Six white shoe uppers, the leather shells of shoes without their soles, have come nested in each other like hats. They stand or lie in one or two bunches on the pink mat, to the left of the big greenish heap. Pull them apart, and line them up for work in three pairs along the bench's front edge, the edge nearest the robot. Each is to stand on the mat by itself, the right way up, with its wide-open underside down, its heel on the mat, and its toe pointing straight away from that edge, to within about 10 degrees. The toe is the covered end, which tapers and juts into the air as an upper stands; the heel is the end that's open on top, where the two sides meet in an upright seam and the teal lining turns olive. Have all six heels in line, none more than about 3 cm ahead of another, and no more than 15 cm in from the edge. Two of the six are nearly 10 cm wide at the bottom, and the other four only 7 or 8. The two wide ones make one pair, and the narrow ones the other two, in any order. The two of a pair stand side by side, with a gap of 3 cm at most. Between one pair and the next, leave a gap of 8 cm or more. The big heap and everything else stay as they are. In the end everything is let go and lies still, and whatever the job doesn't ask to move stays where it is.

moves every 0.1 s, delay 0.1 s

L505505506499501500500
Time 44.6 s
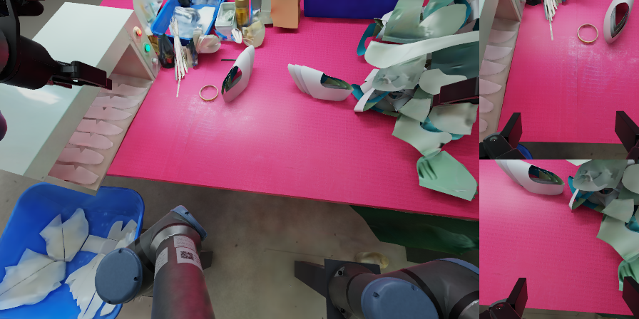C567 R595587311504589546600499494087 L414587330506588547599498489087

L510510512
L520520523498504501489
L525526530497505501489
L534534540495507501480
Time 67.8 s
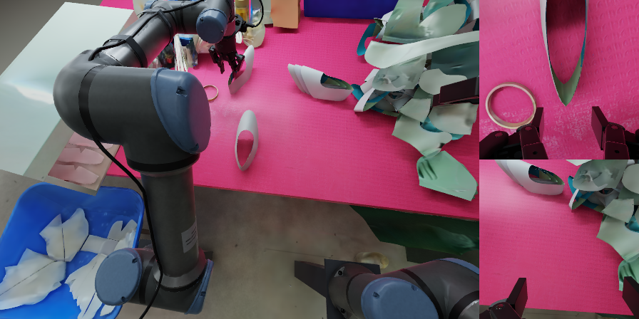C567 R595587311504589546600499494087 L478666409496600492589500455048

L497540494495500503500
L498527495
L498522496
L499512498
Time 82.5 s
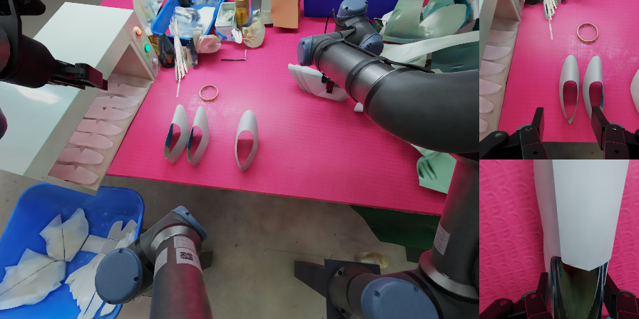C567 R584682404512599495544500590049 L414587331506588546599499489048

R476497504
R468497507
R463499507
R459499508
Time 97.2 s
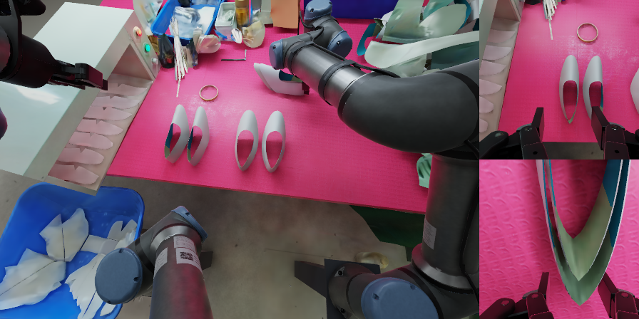C567 R561682403513599492541502591048 L414587331506588546599499489048

hold
R501499500500500500496
R503500500
R502500500
hold
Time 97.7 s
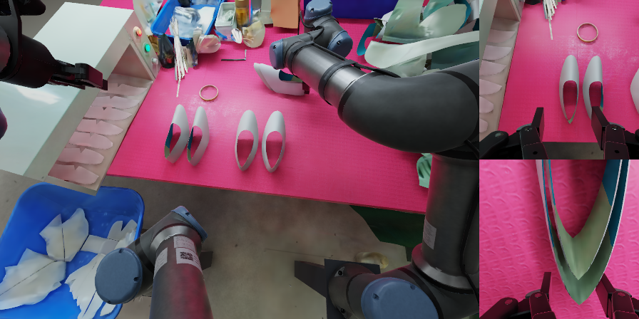C567 R561682403513599492541502591044 L414587331506588546599499489048

R500500500500500500460
R500500500500500500460
R500500500500500500460
R500500500500500500474
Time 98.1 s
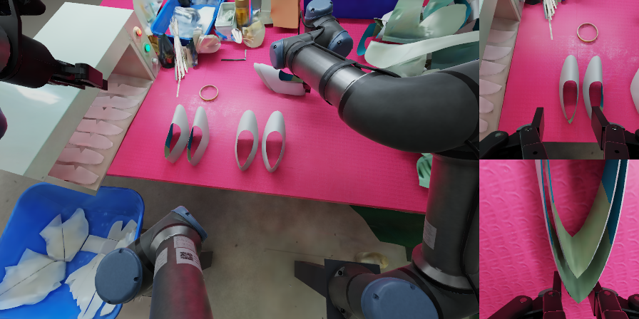C567 R561682403513599492541502591023 L414587331506588546599499489048

R500500500500500500480
R500500500500500500480
R503492499500500500480
R505484498
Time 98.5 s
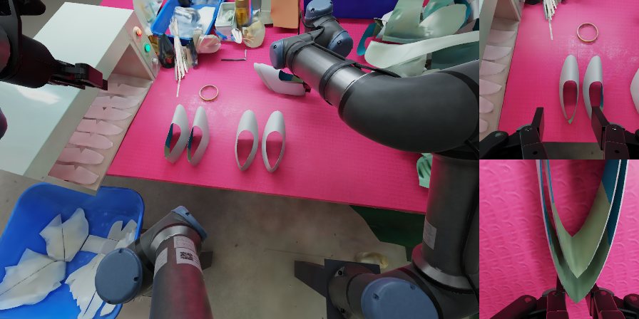C567 R562682403513599492541502591020 L414587331506588546599499489048

R508473498
R509468498
R511458497
R513450495
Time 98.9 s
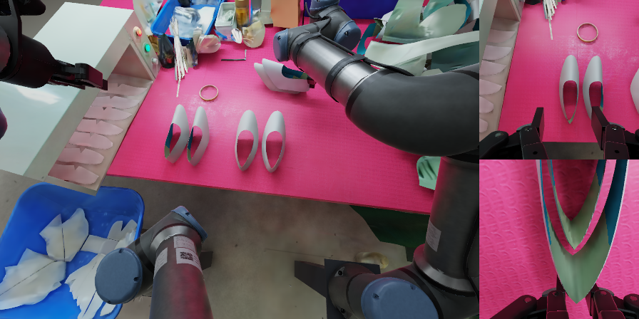C567 R564674402513599492541502591020 L414587331506588546599499489048

R513446495
R513449495
R509462497
R507473498
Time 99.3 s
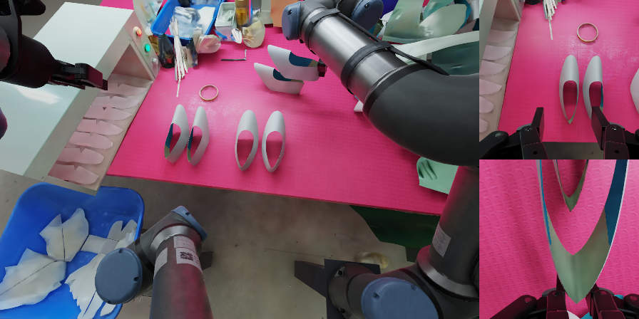C567 R569656400513599492541502591020 L414587331506588546599499489048

R503487499
R502493499
R500497500
R500498500
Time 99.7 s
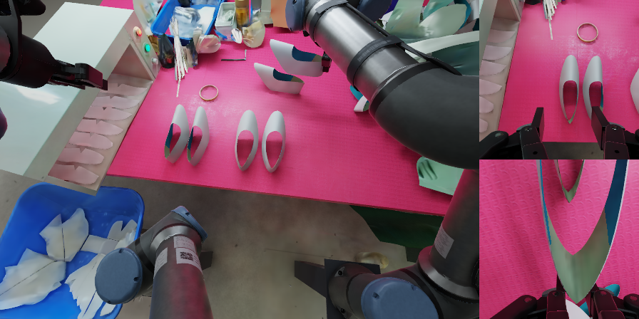C567 R570652400513599492541502591020 L414587331506588546599499489048

R500498500
R500498500
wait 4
R502502491500503500490
R503503481500506500490
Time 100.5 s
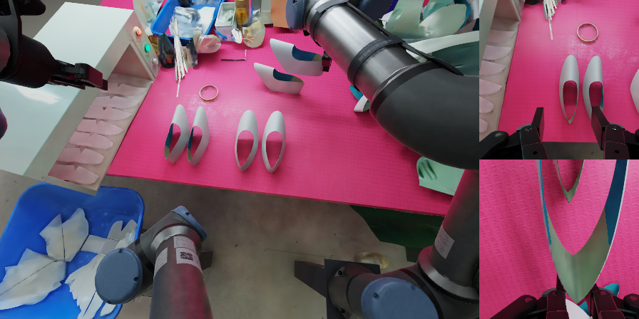C567 R570651400513599492541502591020 L414587331506588546599499489048

R506506463500514500490
R508508451500518500490
R510511436499524499490
R511512429499526499490
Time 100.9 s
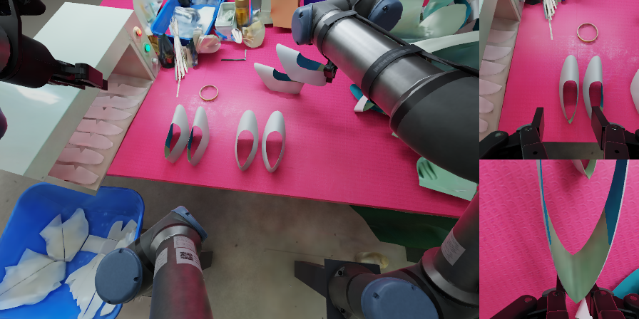C567 R572654386511599490556502583020 L414587331506588546599499489048

R512513424500529499490
R512513424500529500490
R512513425500529499490
R512513425499528499490
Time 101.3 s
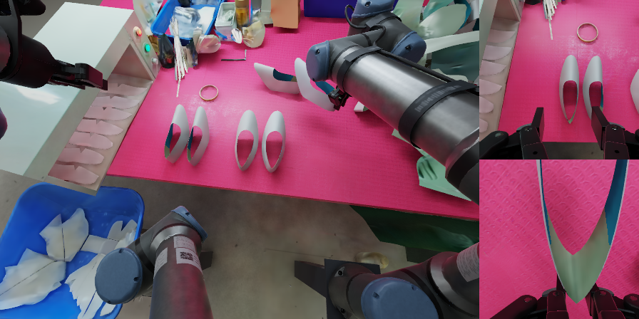C567 R577658358508599486582501557020 L414587331506588546599499489048

R512513424499528499490
R512513424499528500490
R512513425500529500490
R512513425500528500490
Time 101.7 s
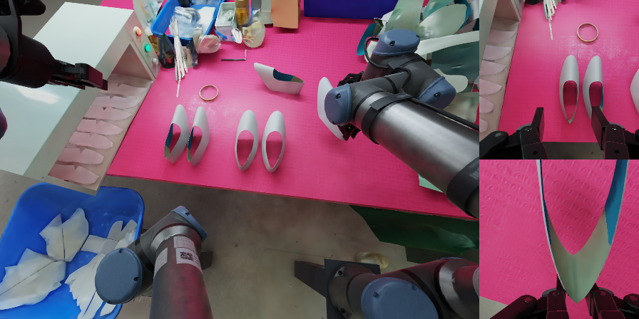C567 R582664327503598483598501520020 L414587331506588546599499489048

R511513428499528499490
R511513431499527499490
R507523454499518500490
R504532475500509500490
